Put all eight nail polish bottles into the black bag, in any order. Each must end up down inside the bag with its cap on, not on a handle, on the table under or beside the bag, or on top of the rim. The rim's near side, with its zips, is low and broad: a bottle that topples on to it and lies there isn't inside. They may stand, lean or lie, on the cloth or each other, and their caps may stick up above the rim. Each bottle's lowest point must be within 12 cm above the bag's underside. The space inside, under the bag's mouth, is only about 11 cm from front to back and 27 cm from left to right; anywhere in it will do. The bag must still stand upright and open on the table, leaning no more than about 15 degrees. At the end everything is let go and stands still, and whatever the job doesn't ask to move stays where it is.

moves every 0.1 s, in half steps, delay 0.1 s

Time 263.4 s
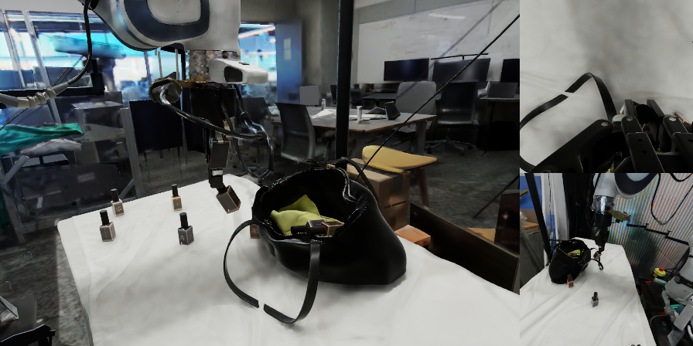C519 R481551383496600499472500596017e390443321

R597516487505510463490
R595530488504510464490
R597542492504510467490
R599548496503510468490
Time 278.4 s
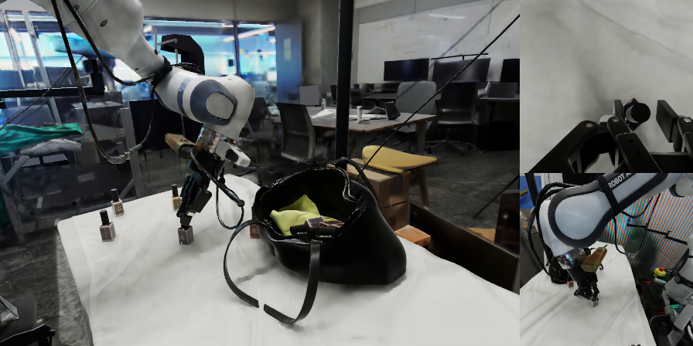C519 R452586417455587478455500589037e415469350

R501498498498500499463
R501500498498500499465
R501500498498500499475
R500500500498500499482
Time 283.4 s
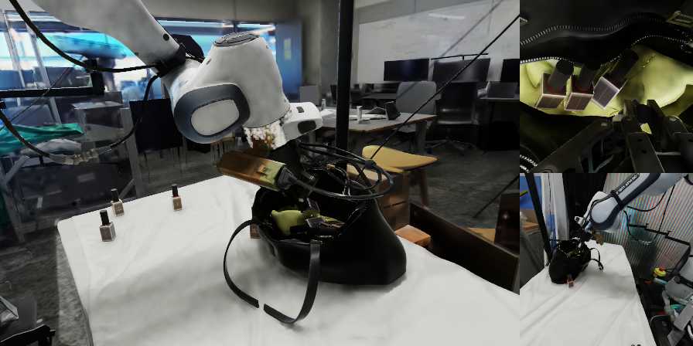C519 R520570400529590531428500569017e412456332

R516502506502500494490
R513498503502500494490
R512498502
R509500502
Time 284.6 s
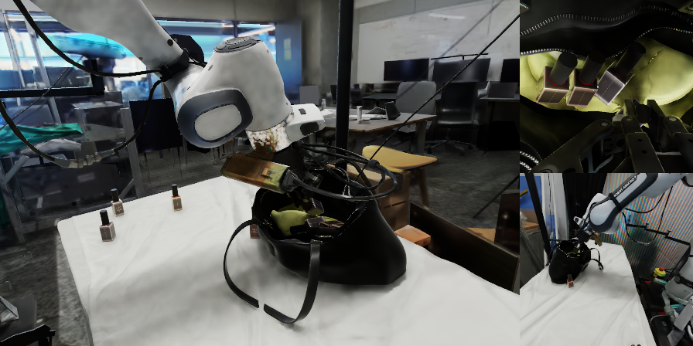C519 R522571401532589532427501569017e414457332

hold
hold
hold
hold
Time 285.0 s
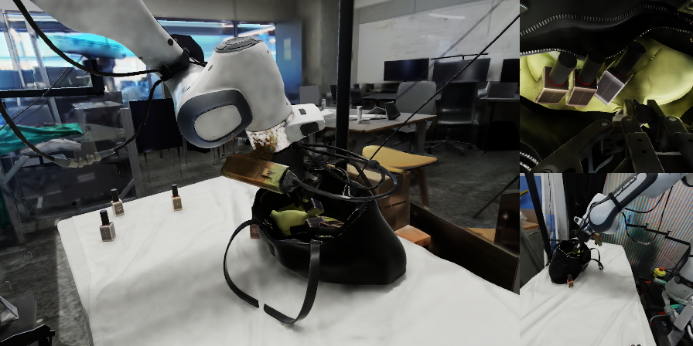C519 R522571401532589532427501569017e414457332

hold
R498500499500500500517
R498500499500500500517
R498500499500500500517
R498500499500500500511
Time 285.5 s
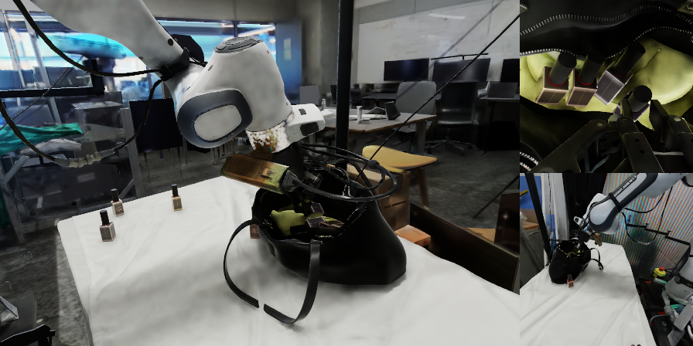C519 R522571401532589532427501569028e414457332

hold
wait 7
R489474491
R480450481
R465424476494494501500
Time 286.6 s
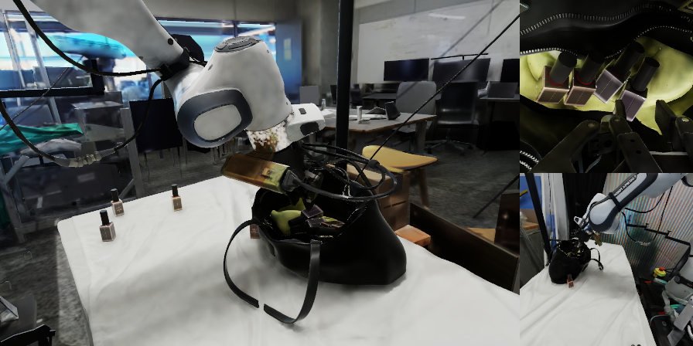C519 R522570401532589533428501569034e413456332

R448408475490486502500
R441418480480474502500
R441434487472466500500
R446458497467460499500
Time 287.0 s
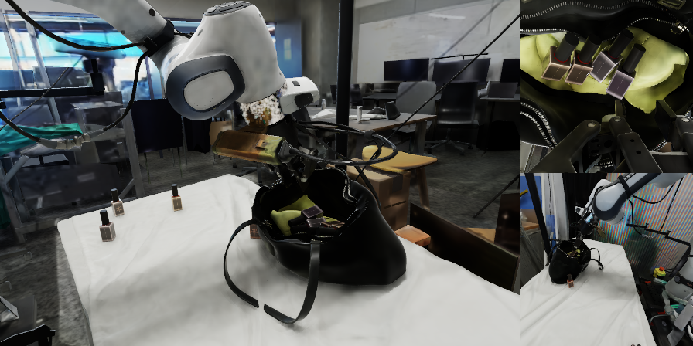C519 R518558400530590532422504563034e407451328

R451476506466458498500
R459490512464458496500
R467494514464458496500
R475496518464456496500
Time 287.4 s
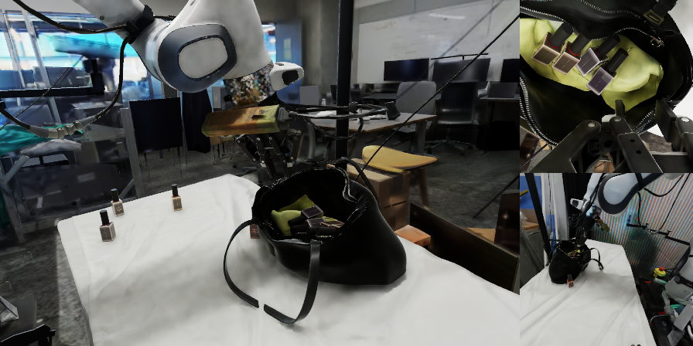C519 R510554402526593525411513544034e402449327

R481494520464456496500
R486496520464458496500
R489500522464458496500
R492506525463458495500
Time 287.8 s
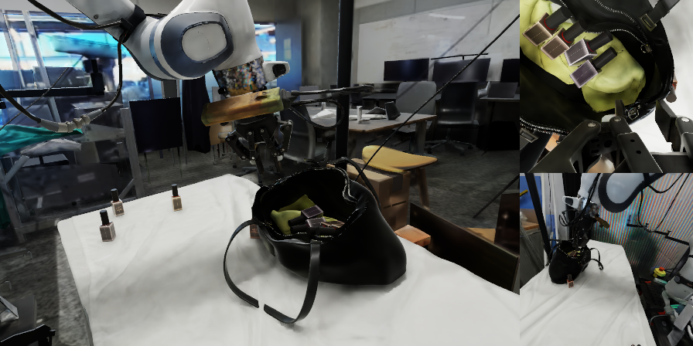C519 R505553405523596515404520520034e401449329

R497510526463458495500
R498512527464458493500
R500514528465458495500
R500514528465458495500
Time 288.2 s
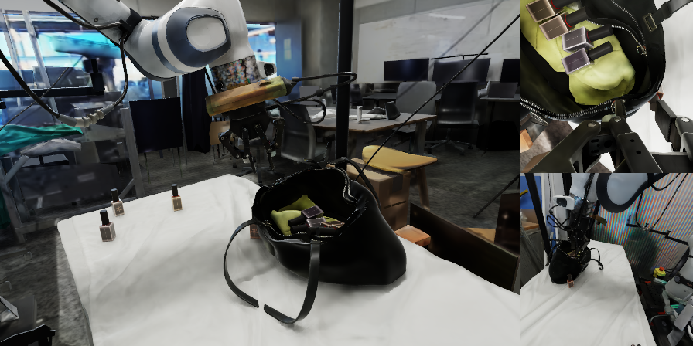C519 R501553409523597505403523495034e401450332

R500514528464458493500
R501516530464458493500
R501516530464458493500
R503520528464458493500
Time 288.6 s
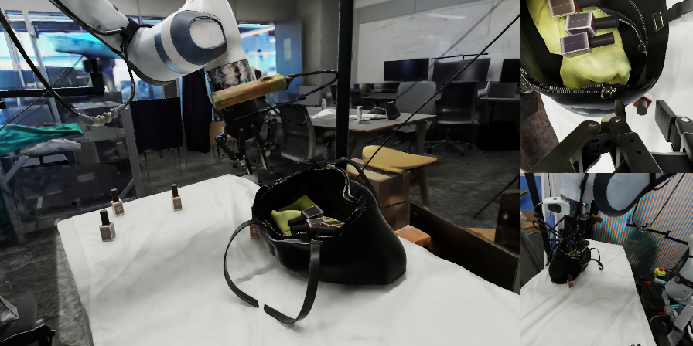C519 R498555413525597496407522469034e403452335

R504522527462458492500
R504524527462458492500
R504526527464458491500
R504530527465458492500
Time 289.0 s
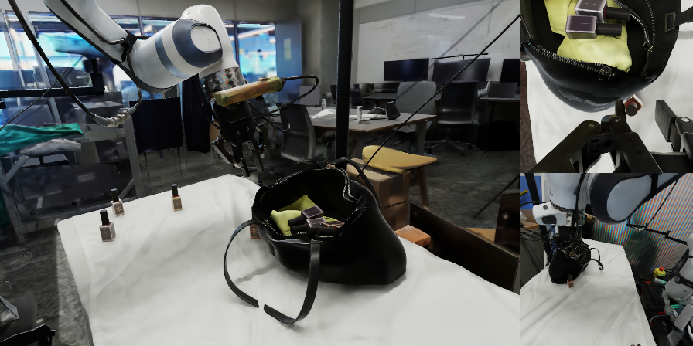C519 R496558416529595487418518446034e404454340

R506532524465458492500
R506538521465458492500
R509540520464458491500
R509546518468466492500
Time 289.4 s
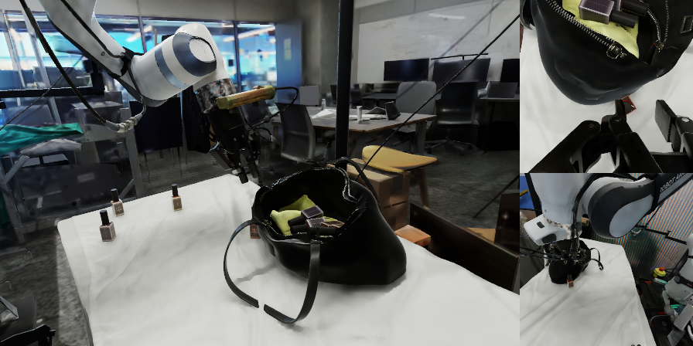C519 R493563419534592480433509427034e405457344

R510546516474474491500
R514542514481480492500
R518530510485486493500
R519524508491492492500
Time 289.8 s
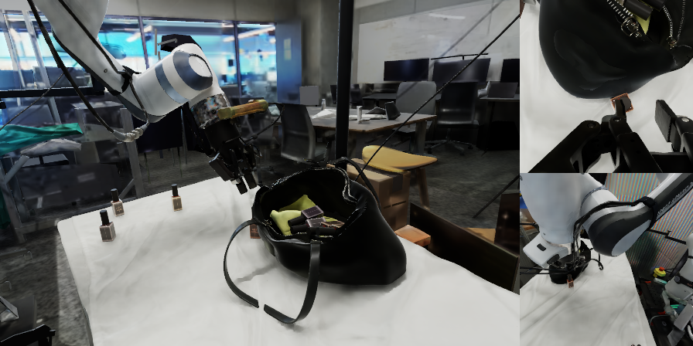C519 R492571421538589476444501417034e406460348

R519518508494496492500
R519518508496498492500
R518520510496498492500
R519520511496500492500
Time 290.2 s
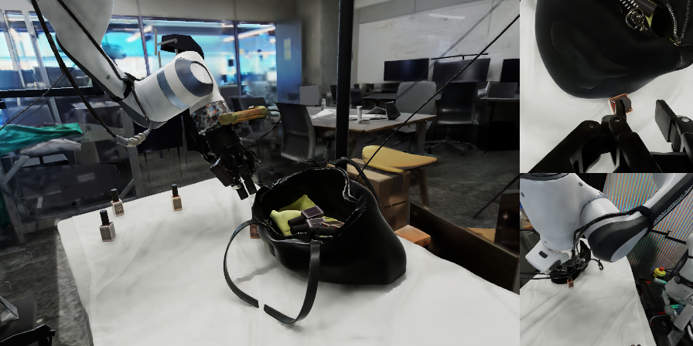C519 R492574420539589474446499416034e407462349

R518522513498500490500
R518518513499500492500
R518512513499500492500
R519506511500502490500
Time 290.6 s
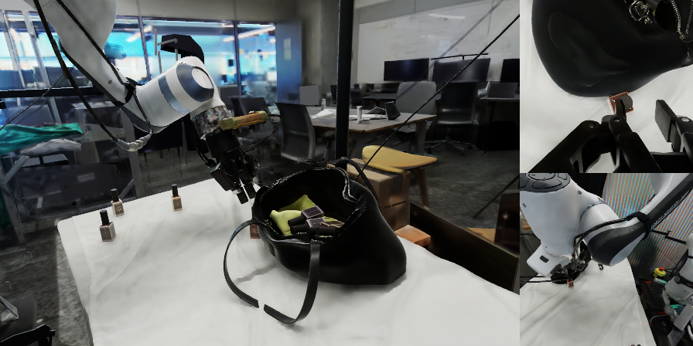C519 R492576421538589474447498415034e407463350

R519502511500502490500
R521502509500502490500
R521502509499502489500
R516504508499502492500
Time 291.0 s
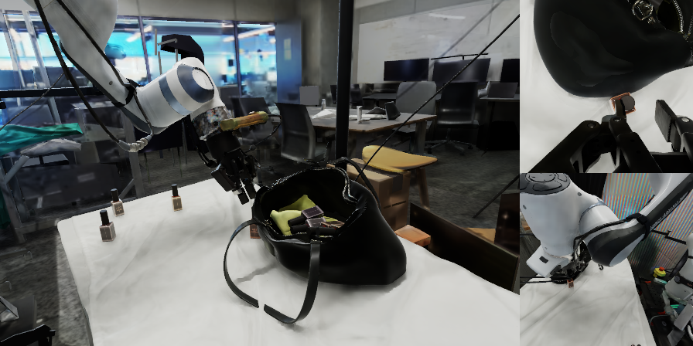C519 R493576421540588474447499415034e408463350

R509504508
R506502505
hold
hold
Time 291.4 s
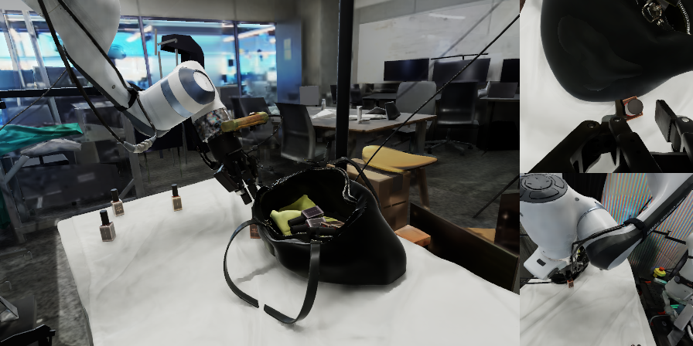C519 R494577422542587474447500415034e408465352

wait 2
R497500497
R497500497
R498514496500494500500
R498526496500492500500
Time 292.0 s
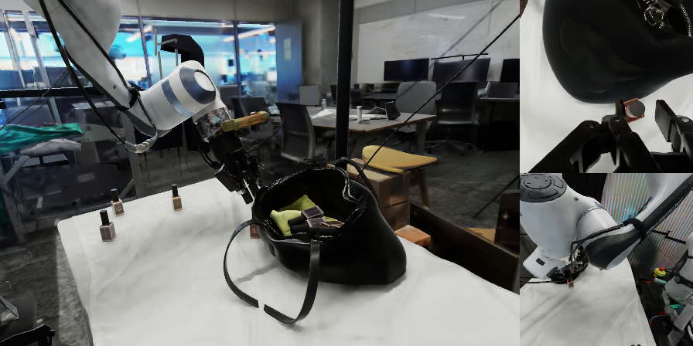C519 R495577422542587474446500416034e408465352

R499534494499488502500
R498536493499488502500
R499532492500490503500
R501526493500490503500
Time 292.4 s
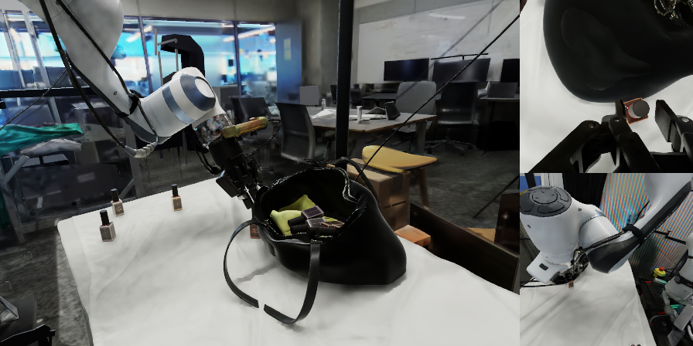C519 R495580422544586475450500414034e408466352

R501524493500490503500
R501522493500490503500
R499522492500490503500
R499516492500492503500
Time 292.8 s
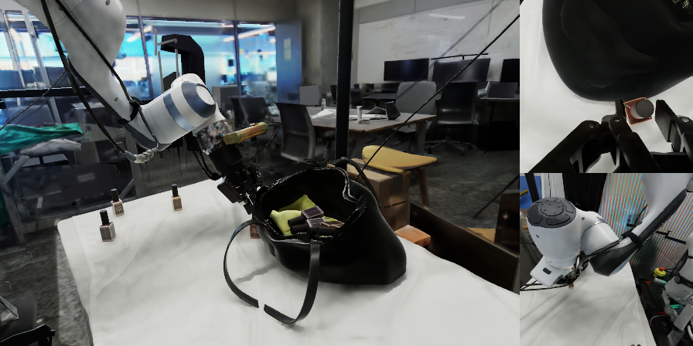C519 R495584422545586477452501412034e409466353

R499510492500494503500
R499506492500494503500
R498502493
R498502493
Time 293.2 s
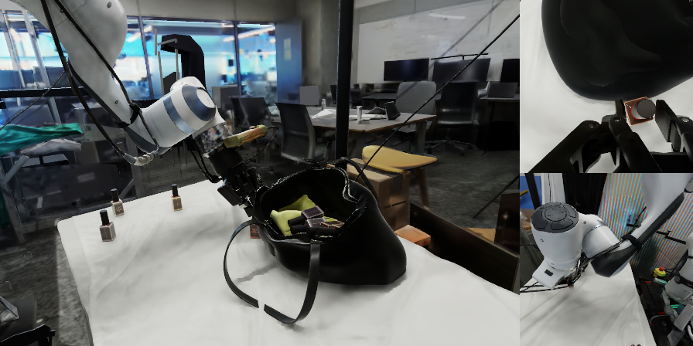C519 R495585422545586477454501411034e409467353

R499502492
R499502492
R498500493
R495498496
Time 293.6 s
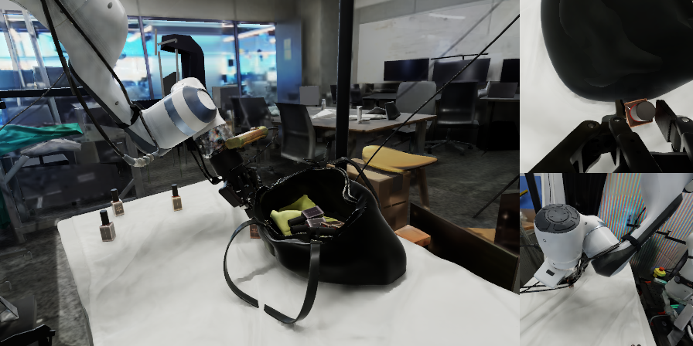C519 R496586422545587478455501411034e410467353

R493496499
R494494501
R496494499
R498494499
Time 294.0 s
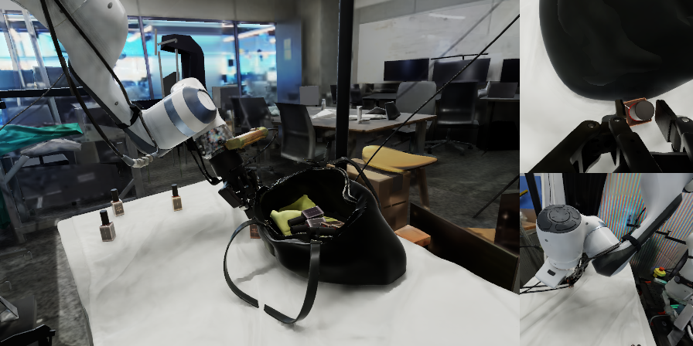C519 R495586422545587479456500410034e410467352

R500496497
hold
hold
hold
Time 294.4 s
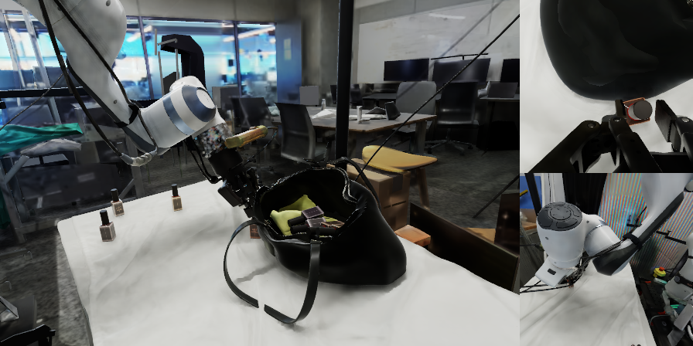C519 R495585422545587479456501410034e410466352

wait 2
R500500500498500499465
R500500500498500499465
R500500500498502499467
R500502500500502500477
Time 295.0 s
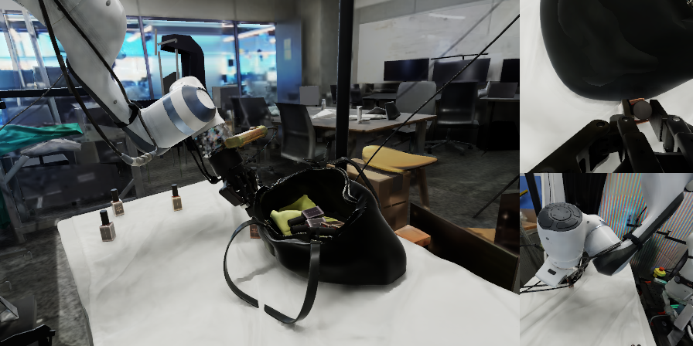C519 R495585421545587479456501410022e410466352

R500502500500502500483
R500502500500502500483
R500502500500502500483
hold
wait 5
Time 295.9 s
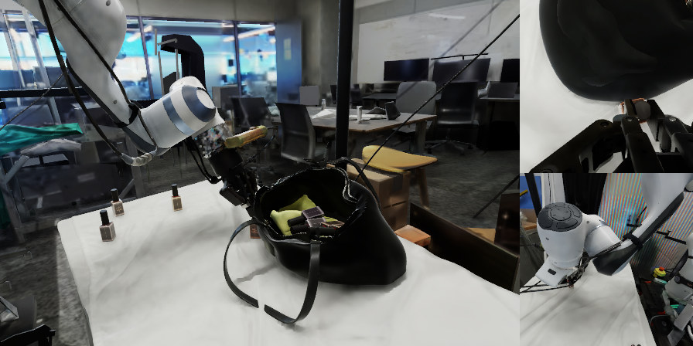C519 R495585421545587479456501410017e410466352

R489476507
R480450512
R470416514506510502490
R464388515512518505490
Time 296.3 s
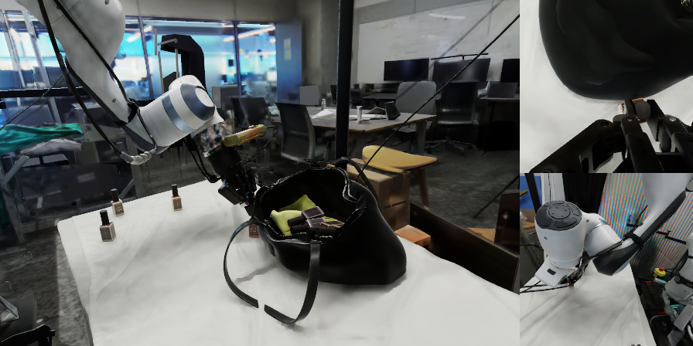C519 R494584422545587478455500411017e409465351

R471378504521528507490
R478382492526536509490
R488398480529540509490
R495412472529542511490
